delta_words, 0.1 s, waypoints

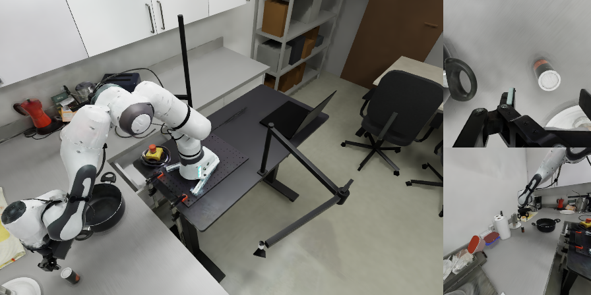R -612 994 368, -1 100 -1, -7 -1 -100, 71. Camera 1187, 0 72 69, 100 0 0

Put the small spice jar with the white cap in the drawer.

R right 1 down 3 near 7 tipaway 1 cw 1 tipright 1 open 1
